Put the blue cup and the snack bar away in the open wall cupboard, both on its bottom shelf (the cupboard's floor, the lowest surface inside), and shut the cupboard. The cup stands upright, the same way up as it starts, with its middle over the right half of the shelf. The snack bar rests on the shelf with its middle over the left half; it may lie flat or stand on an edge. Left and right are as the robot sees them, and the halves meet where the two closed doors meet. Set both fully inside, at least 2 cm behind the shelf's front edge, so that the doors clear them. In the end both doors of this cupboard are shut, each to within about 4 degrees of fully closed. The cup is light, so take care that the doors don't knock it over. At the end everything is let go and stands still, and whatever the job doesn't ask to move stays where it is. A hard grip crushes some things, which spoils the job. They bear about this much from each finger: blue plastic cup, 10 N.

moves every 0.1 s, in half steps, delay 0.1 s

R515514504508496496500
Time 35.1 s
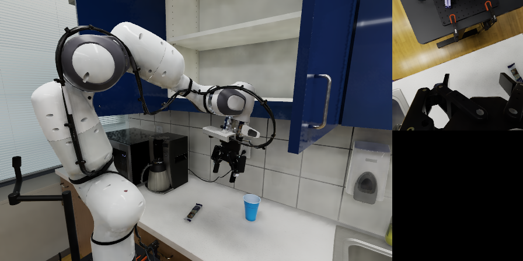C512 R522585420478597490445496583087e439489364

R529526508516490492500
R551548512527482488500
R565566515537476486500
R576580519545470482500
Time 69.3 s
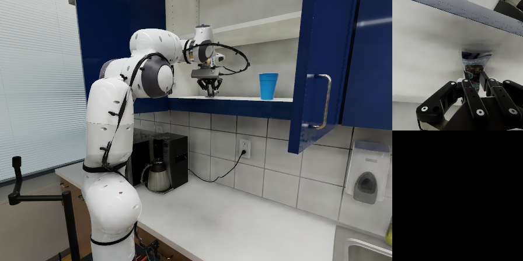C512 R520511529516585550405499532023e456494395

R494494531504506495490
R493494525504506495490
R493494522502506497490
R493494522502506497490
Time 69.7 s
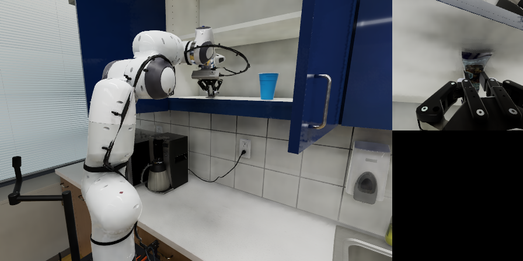C512 R521511530516585550405499532023e457495397

R493494522504506495490
R492494519502504497490
R495496513
R499498507
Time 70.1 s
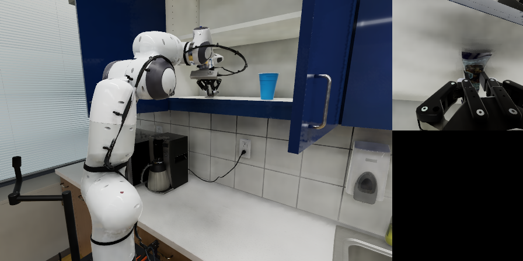C512 R520511533518584551406500534023e457495397

R503498502
hold
hold
hold
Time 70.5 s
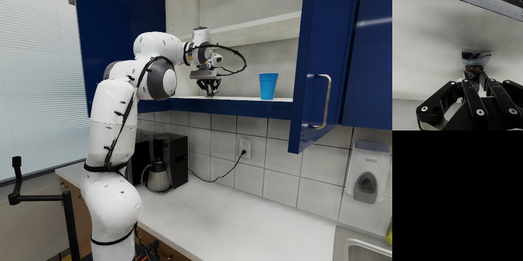C512 R520510534518584551406500534023e457495398

hold
R500500497500500500535
R500500497500500500535
R500500497500500500535
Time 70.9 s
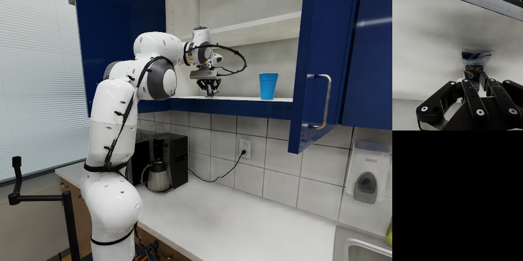C512 R520510534518584551406500534028e458496398

R500500497500500500526
R500502497500500500518
R500502497500500500510
hold
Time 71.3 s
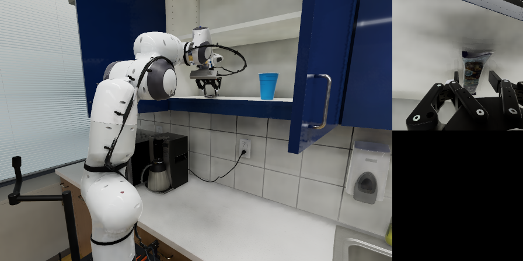C512 R520510534519584551406500534057e457495398

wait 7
R494492485
R488482470
R479466446
R469454425
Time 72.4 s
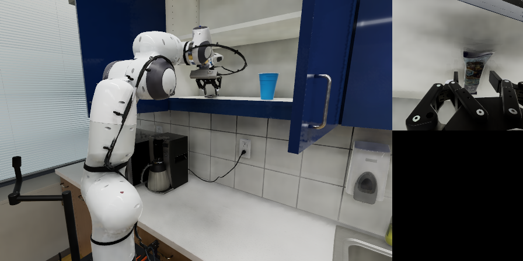C512 R520509532519584551406500535058e456495397

R455446389
R442446356
R425452332
R411460321497498498500
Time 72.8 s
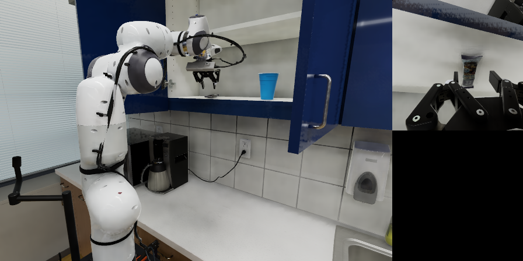C512 R514498517519583553407499536058e445491386

R379480340504502495493
R352500359508504493493
R331520385512506491490
R322530406517508488495
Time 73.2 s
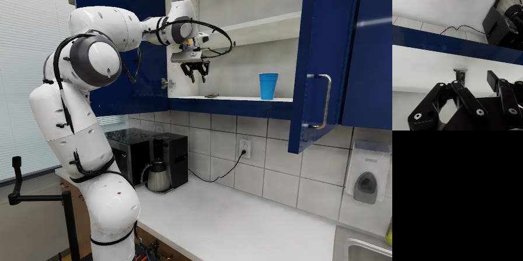C512 R499494500522581554407500537051e427491371

R320534418521510489490
R321534426523512487494
R322530429524514488490
R325526432524514488494
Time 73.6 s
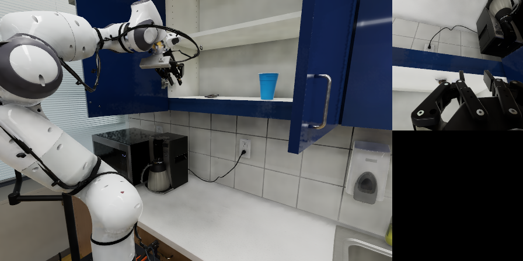C512 R472497489529575560409502541040e405500352

R326522433525514487488
R328520434525514487493
R327518436527514488489
R326516437527512488495
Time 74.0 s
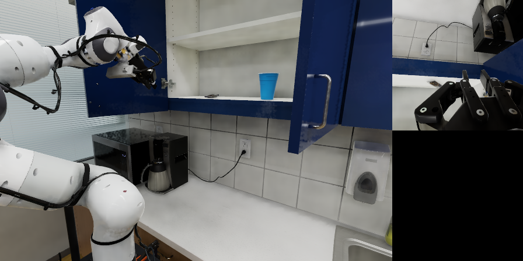C512 R446501480538566565412504547027e389516338

R324512439526512490490
R324512439526512490494
R323512438523512490488
R320514435522512492493
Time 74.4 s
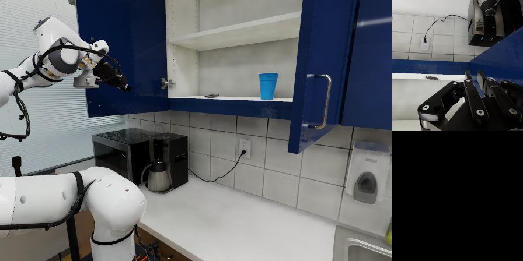C512 R420503472547554570416503554017e380536328

R317514436520512490489
R311512436520510490495e491580473
R307506461519516492492e483544502
R308498482516520492500
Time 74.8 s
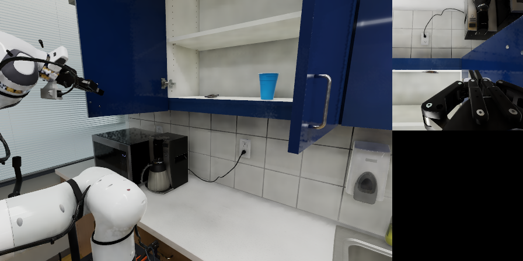C512 R395507464554542573419502559005e376552324

R325484529509528495500
R343472568504536498500e435432645
R371460610500542500500e429406698
R387452635498544503500
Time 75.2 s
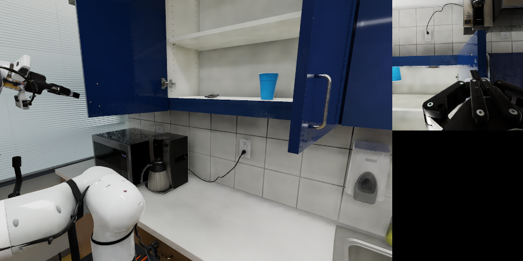C512 R372510467566533567428500570001e370556333

R440448628497538508499
R483444606495534509499
R508448567497524510499
R513456535497516510499
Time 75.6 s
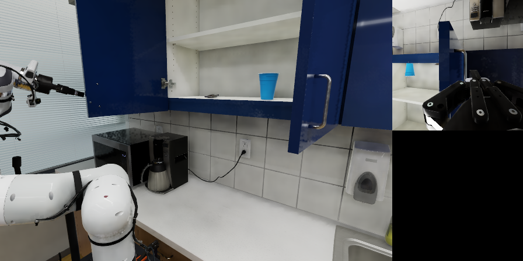C512 R368508489580531551446501584001e361549362

R493466505497506510499
R475474486497500510499
R464478477498498509499
R464480474497496508499
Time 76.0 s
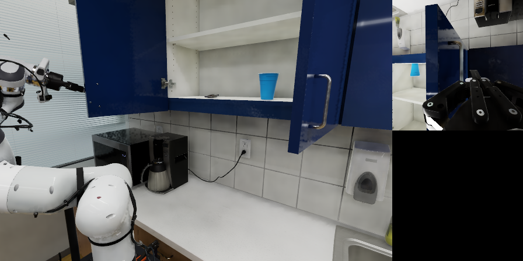C512 R373506494583533545452501588001e362545372

R467482477498496506499
R472482481498496506499
R475482483497496508499
R483486489498496506499
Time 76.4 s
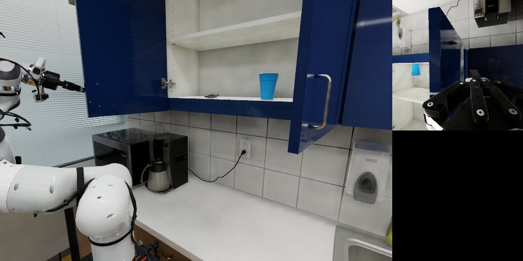C512 R370505492583533545452501588001e362544371

R492490497498498506499
R499496502
R502502504
R502504504
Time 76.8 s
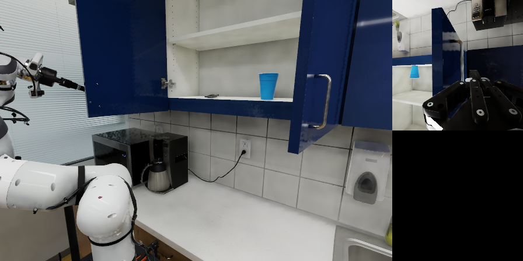C512 R368503491581537546450500587001e364540371

R500504503
hold
hold
R503496500
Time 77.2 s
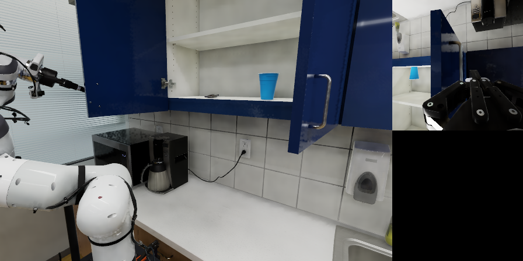C512 R368504491580537546450500587001e364539371

R503498500
R502498497
R502498497
R501496496
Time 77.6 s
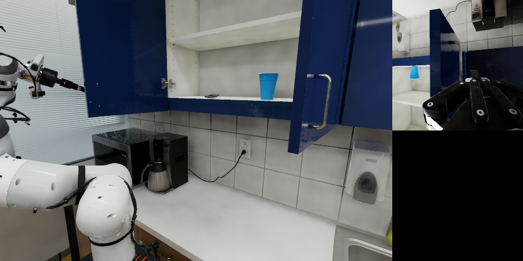C512 R368504492581537546450500587001e364540372

R502496497
R502496497
hold
hold
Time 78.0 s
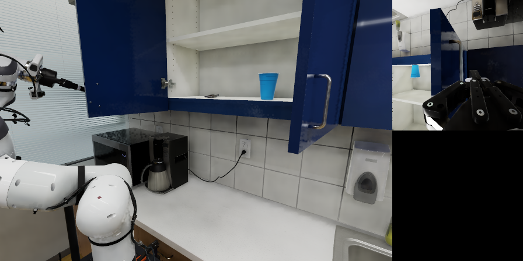C512 R368503491581535546451500587001e364540372

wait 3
R509502492
R516502482
R527504468
R535504459
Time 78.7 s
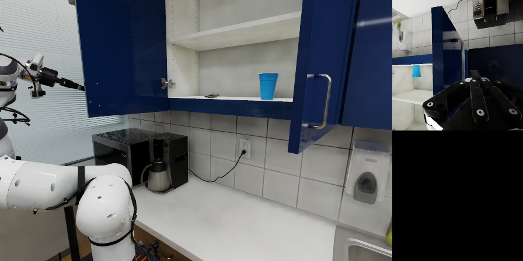C512 R370503490582536545452499588001e364541370

R540506452
R544504450
R556504442498504499499
R568502436497512500499
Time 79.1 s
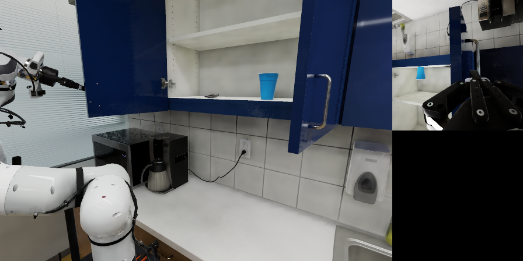C512 R375503483582538544453499588001e363542364

R590500423495524503499
R609500410492532507499
R632492400491538508499
R648484395491540511499
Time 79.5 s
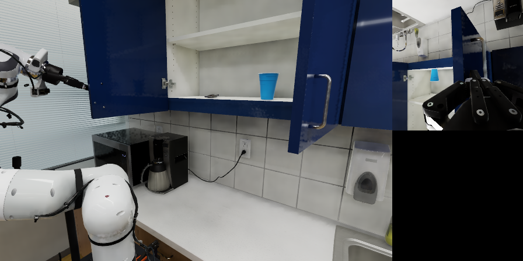C512 R386502472585541533464498593001e364542359

R663480399491540511499
R671480405492538514499
R676480417492534514499
R681480431492530514499
